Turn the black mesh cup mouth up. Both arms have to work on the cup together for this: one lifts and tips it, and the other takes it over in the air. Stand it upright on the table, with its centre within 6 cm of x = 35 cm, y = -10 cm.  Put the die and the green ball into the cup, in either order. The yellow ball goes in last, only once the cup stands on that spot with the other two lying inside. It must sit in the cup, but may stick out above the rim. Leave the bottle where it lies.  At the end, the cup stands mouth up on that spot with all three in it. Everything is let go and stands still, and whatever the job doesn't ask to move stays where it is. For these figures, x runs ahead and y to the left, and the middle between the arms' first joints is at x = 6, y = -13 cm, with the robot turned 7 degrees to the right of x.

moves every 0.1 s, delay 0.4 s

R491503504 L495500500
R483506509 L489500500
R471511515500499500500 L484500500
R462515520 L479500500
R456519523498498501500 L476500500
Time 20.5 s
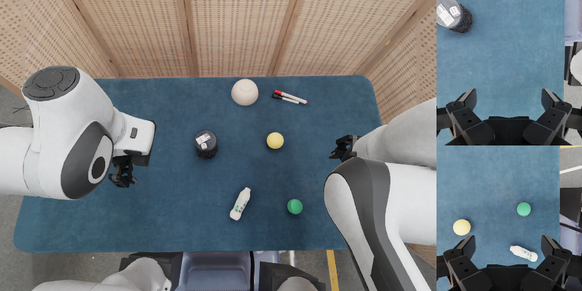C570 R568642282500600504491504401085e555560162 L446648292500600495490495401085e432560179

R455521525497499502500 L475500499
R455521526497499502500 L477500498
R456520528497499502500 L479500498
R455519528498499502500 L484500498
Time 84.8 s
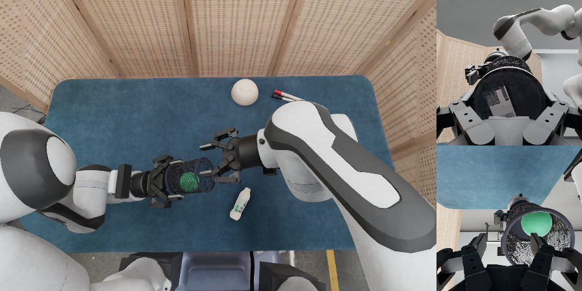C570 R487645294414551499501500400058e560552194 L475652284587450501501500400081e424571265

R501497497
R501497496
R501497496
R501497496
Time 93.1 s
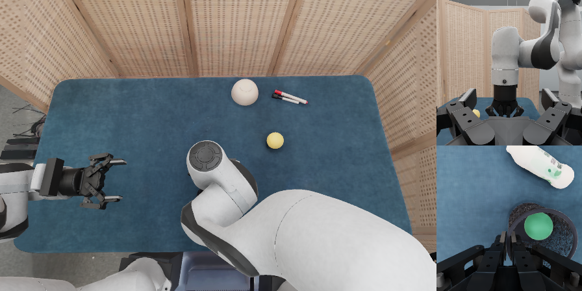C570 R490698287499600501501501400005e546557223 L437650283599484501501500400085e415561244

R502500497
R502500497 L501498499
R502500497
R502500497
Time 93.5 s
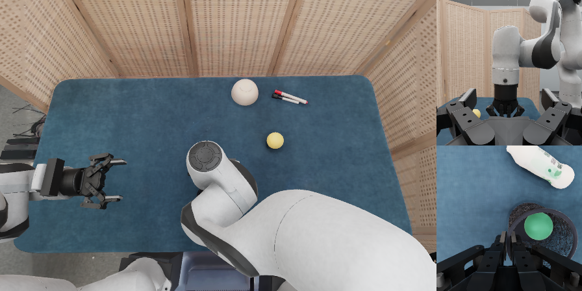C570 R490698287499600501502501400005e546557223 L437651283599484501501500400085e415561245

R502500497
R502500497
R502499497500500499540
R502499497500500499540
R502499498500500499540
R501498500500500499540
R501485504501500500540
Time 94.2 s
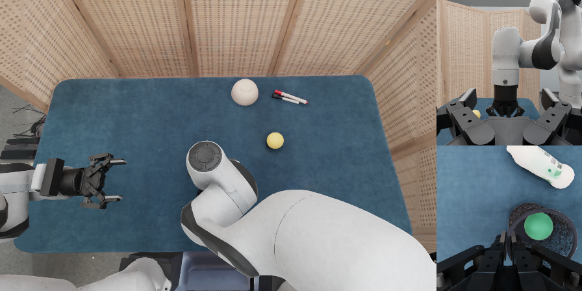C570 R490698287499600501502501400005e546557223 L437650283599483501501500400085e415561245

R500474505501500500540
R508463510500500500528
R515456512499500500515
R525464518
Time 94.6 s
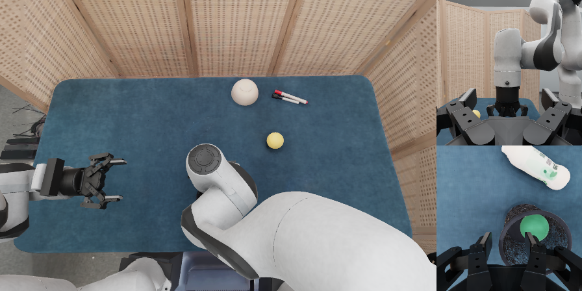C570 R490699285500600500502500400050e546556222 L437650283599483501501500400085e415561245

R533474524
R538487527
R539495527497500502500
R539499527496500502500
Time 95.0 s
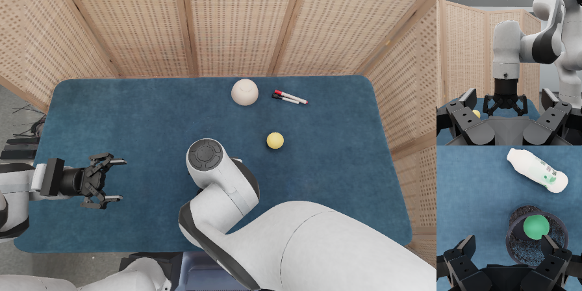C570 R493691288501600502501502400084e547555216 L437650283599483501501500400085e415561245

R537500527496499502500
R535500528496498502500
R534500530496498502500
R534501532496498502500
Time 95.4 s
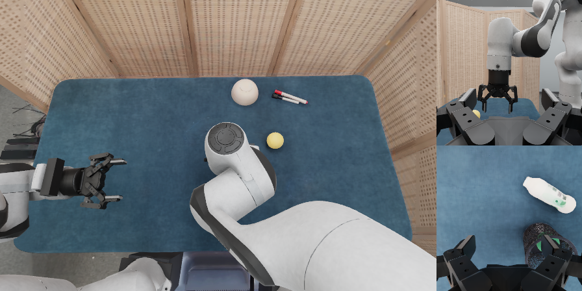C570 R504687296502600504501504400084e549554212 L437650283599483501501500400085e415561245

R534502533496498502500
R535504534496498502500
R536504535496498502500
R537505535496497501500
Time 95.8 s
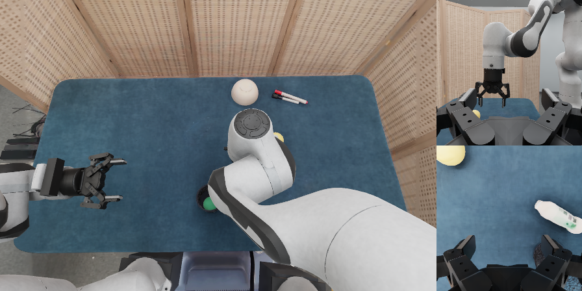C570 R517686303502600504500504400084e552554214 L437650283599483501501500400085e415561245

R538504536496497501500
R537505535497497501500
R537506535497497501500
R533509532497497501500
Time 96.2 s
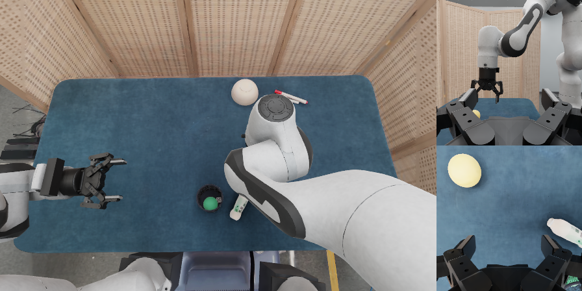C570 R528686311501600503499503400084e554554218 L437650283599483501501500400085e415561245

R530511529496497501500
R524512525496497501500
R519513521497497501500
R516513519497497501500
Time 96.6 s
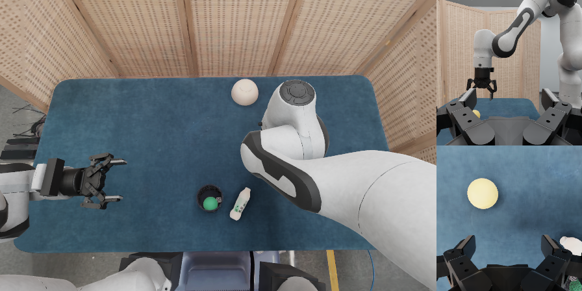C570 R539686320501600504499504400084e557556223 L437650283599483501501499400085e415561245

R515514517497497501500
R514515517498497501500
R514515517498497501500
R511513516499497502500
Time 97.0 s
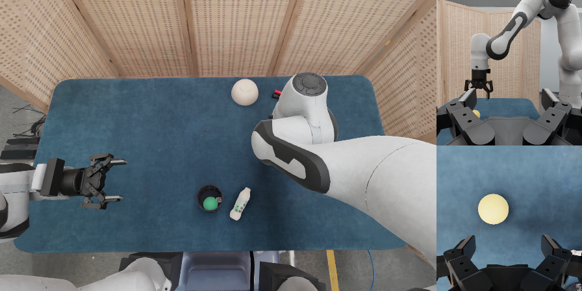C570 R546689325501600503499503400084e559558229 L437650283599483501501499400085e415561245

R510513516499497502500
R509512515499497502500
R508512515
R508511515
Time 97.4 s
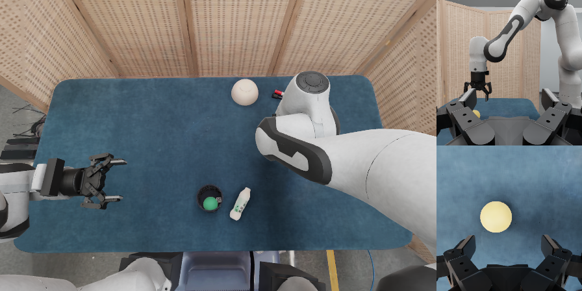C570 R550692327501600501499501400084e560559232 L437650283599483501501499400085e415561245

R508512515
R508512514
R508512514
R507509513
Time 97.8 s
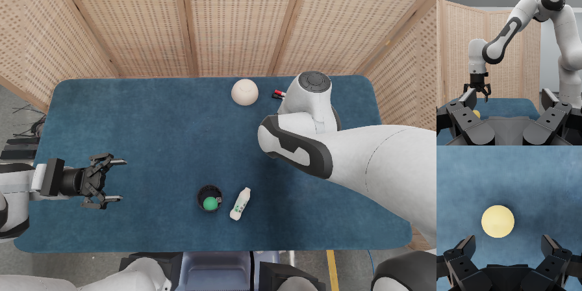C570 R551694328501600500499500400084e561560235 L437650283599483501501500400085e415561245

R506507512
R505505511
R504504511
R504504511
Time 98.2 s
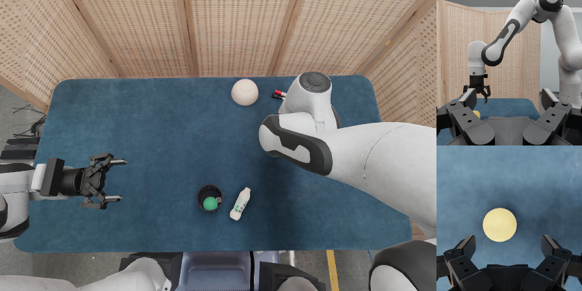C570 R552696329501600500499500400084e562561237 L437650283599483501501500400085e415561244

R504505509
R502504507
R500503503
R498501501
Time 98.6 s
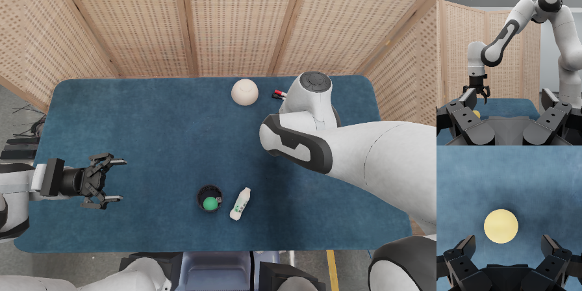C570 R553696330500600500500500400084e562562238 L437650283599483501501500400085e415561244

R497499499
R497497498
R498497498
R499497498
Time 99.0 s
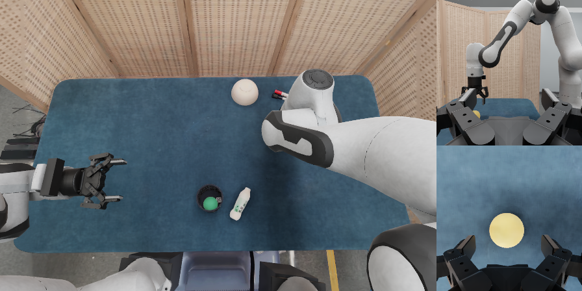C570 R554698332500600500502500400084e563563240 L437650283599483501501500400085e415561244

R500497497
R501497497
R501497497
R501497497
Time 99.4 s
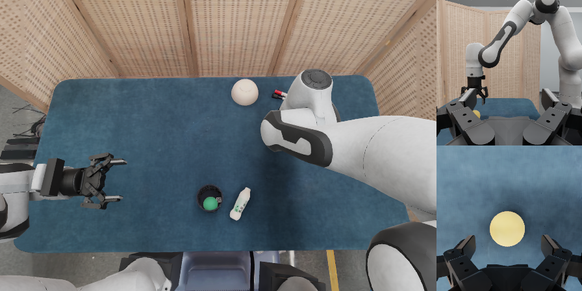C570 R553698333499600500502500400084e563564241 L437650283599483501501500400085e415561244

R500497497
R500498497
R499499497
R500500496
R500500496
R500500496
R500500498
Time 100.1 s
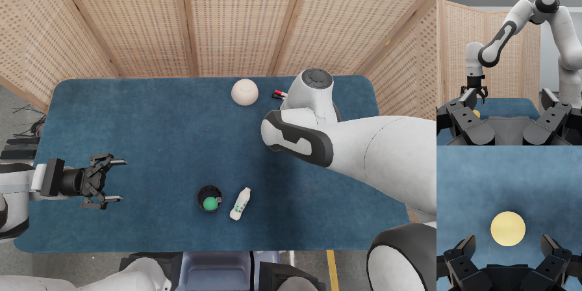C570 R554698333499600501502501400084e563563240 L437650283599483501501500400085e415561244

hold
hold
hold
R499506501
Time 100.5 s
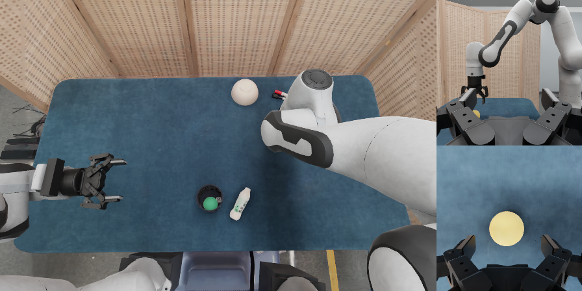C570 R554698332500600500502500400084e563563240 L437650283599483501501500400085e415561244

R499511502
R499517503
R498521505
R498525507
R498528509
R499529510
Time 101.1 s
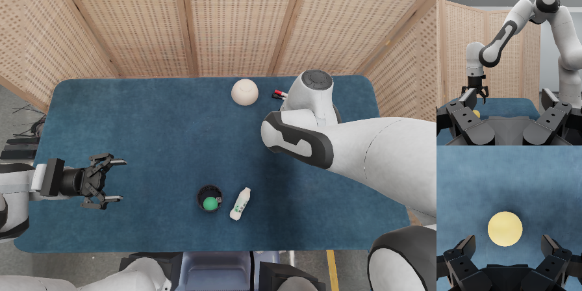C570 R554698331500600500502500400084e563563240 L437650283599483501501500400085e415561244

R500529511
R501524511
R501521512
R501519512502500498500
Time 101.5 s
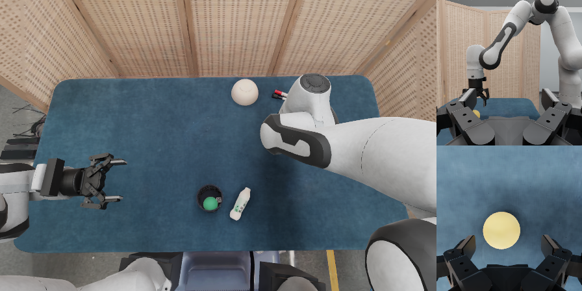C570 R553702330499600498501498400084e563564242 L437650283599483501501500400085e415561244

R501519513503500498500
R501518513503499498500
R501519512502499498500
R501520512
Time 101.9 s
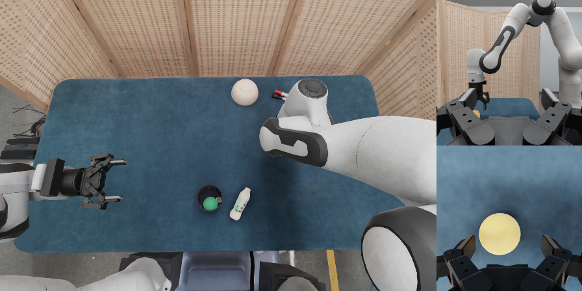C570 R553706330498600498501498400084e564566245 L437650283599483501501500400085e415561244

R501518512
R501515513
R501513513502499498500
R501511514503499498500
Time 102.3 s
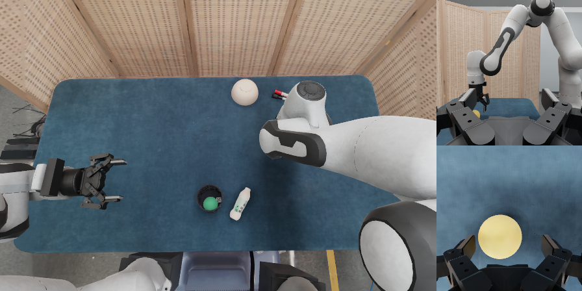C570 R553709330498600498501498400084e564567246 L437650283599483501501500400085e415561244

R501510514503499498500
R500510512
R499508508
R500505504
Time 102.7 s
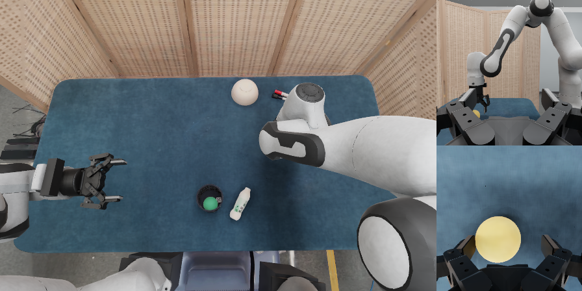C570 R553710330499600498501498400084e564568247 L437650283599483501501500400085e415561244

R500501502
R501498500
R501496499
R501496498
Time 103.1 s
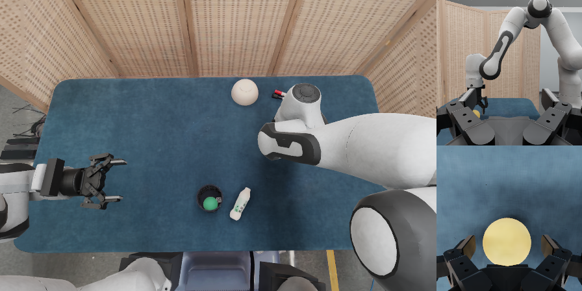C570 R553713333500600500502500400084e564570250 L437650283599483501501500400085e415561244

R500497497
R500497497
R500497497
R500497497
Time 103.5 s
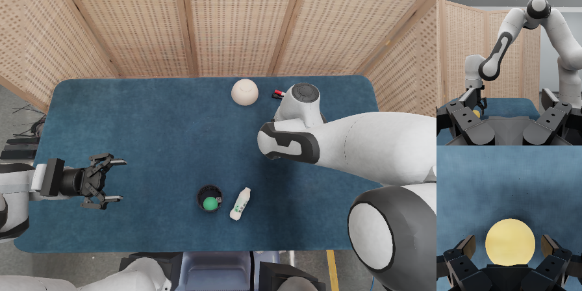C570 R553713334500600501502501400084e564571251 L437650283599483501501500400085e415561244

R500497497
R500497497
R500498497
R500499496
R500500496
R500500497
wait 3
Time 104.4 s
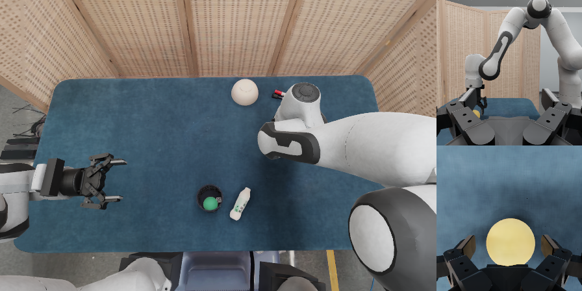C570 R553713334500600501502501400084e564570250 L437650283599483501501500400085e415561244

hold
R500500501500500500460
R500500501500500500460
R500500501500500500460
R500500501500500500460
